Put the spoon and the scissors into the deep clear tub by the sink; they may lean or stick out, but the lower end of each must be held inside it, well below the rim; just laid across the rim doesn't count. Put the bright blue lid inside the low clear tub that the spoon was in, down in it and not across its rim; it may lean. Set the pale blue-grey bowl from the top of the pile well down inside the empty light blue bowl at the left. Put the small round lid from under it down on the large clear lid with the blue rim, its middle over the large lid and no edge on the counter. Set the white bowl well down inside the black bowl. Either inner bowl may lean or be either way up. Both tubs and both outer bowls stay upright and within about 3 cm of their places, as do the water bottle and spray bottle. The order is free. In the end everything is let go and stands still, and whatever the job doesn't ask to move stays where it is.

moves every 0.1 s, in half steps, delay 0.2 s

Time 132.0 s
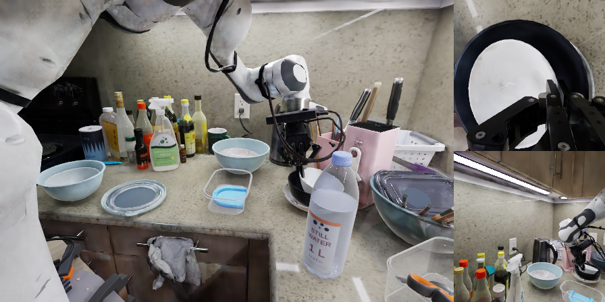C521 R553579406506592460415525547005e467471360

hold
R498500498498500500515
R498500498498500500515
R498500498498500500514
R498502496498500500505
R498502496
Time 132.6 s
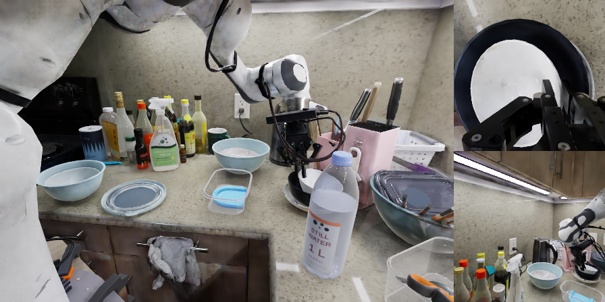C521 R553579407506592460415526547017e467471360

R498502496
R498502496
hold
hold
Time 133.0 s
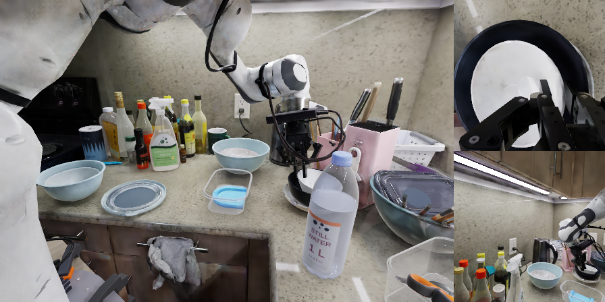C521 R553579406506592460415525547020e467471360

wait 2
R500482502
R499462508
R497438512
R493416514502500500500
R478400501512500501500
R465390486520502503500
